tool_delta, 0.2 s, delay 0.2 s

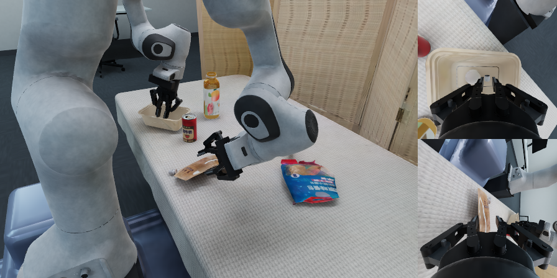R -9 469 689, -67 58 46, -37 -80 47, 45. L -184 489 1056, -27 96 -7, -91 -23 36, 23. Camera 526, 0 50 87, 100 0 0

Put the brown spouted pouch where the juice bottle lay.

R510468453501501498501 L507507478502500502503
